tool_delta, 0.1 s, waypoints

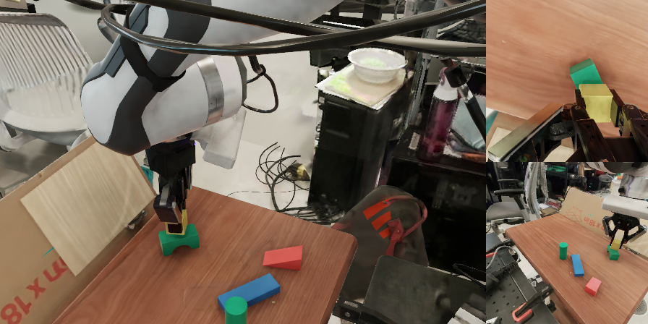R -103 515 569, 0 100 0, -10 0 -99, 29. Camera 574, 0 58 81, 100 0 0

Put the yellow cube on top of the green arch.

R503501501500501500471
